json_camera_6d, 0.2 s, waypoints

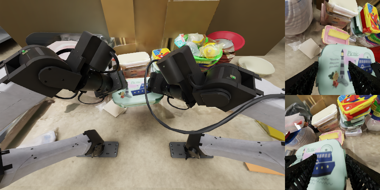R 61 -47 409, -29 -20 94, 92 20 33, 72. L -102 -36 406, 24 2 97, 91 -35 -21, 73. Camera 553, -1 -62 -78
{"right": {"position": [0.061, -0.047, 0.409], "rotation": [0.255, -0.958, -0.129, 0.923, 0.201, 0.328], "gripper": 0.072}, "left": {"position": [-0.102, -0.036, 0.406], "rotation": [-0.332, -0.938, 0.099, 0.913, -0.346, -0.214], "gripper": 0.073}}

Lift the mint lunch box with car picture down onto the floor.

{"right": {"position": [0.048, -0.003, 0.440], "rotation": [0.343, -0.929, -0.139, 0.889, 0.273, 0.369], "gripper": 0.072}, "left": {"position": [-0.086, 0.005, 0.442], "rotation": [-0.394, -0.916, 0.080, 0.871, -0.400, -0.285], "gripper": 0.072}}
